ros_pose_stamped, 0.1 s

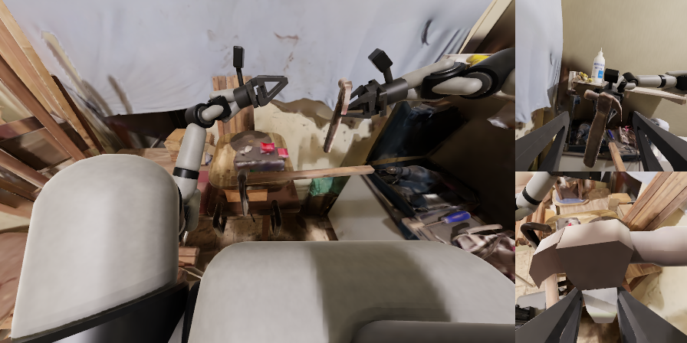R 493 -192 412, 23 85 -48, 97 -24 5, 34. L 515 -9 482, 0 -94 35, -99 6 16, 69. Base. Camera 62 60 585, 71 0 -71, -1 -100 0
right_pose: {position: {x: 0.4928, y: -0.1919, z: 0.4116}, orientation: {x: -0.670, y: -0.541, z: -0.412, w: 0.299}}
right_gripper: {position: 0.0341}
left_pose: {position: {x: 0.5152, y: -0.0092, z: 0.4825}, orientation: {x: 0.436, y: -0.369, z: 0.530, w: 0.627}}
left_gripper: {position: 0.0691}
base: {forward: 0.0000, left: 0.0000, turn_left: 0.000}

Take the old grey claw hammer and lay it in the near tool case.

right_pose: {position: {x: 0.4853, y: -0.2113, z: 0.3966}, orientation: {x: -0.679, y: -0.559, z: -0.390, w: 0.272}}
right_gripper: {position: 0.0000}
left_pose: {position: {x: 0.5152, y: -0.0093, z: 0.4826}, orientation: {x: 0.436, y: -0.369, z: 0.530, w: 0.627}}
left_gripper: {position: 0.0705}
